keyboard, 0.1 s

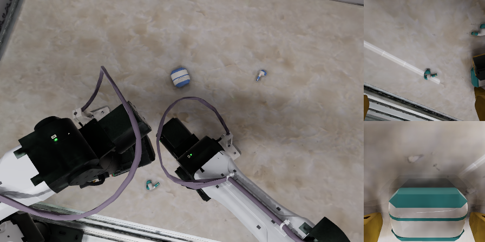R 36 765 68, 4 100 4, 59 1 -81, 78. L -128 629 75, 8 99 8, 93 -11 35, 91. Camera 779, -1 97 24, 100 1 0

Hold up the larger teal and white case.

R> x9
